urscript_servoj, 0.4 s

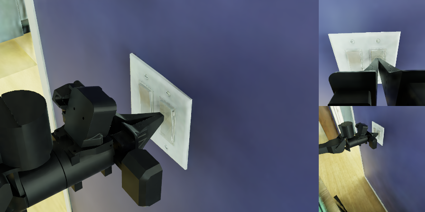R joints -17 111 103 6 -4 0, 584 -160 379, 98 -21 -4, -21 -98 -1, 0. Camera 255 -443 769, 59 49 -64, 65 -76 1
servoj([-0.2890, 1.9335, 1.7999, 0.0983, -0.0760, 0.0076])
rq_move(255)

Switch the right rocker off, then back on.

servoj([-0.2906, 1.9653, 1.8817, 0.0470, -0.0803, 0.0013])
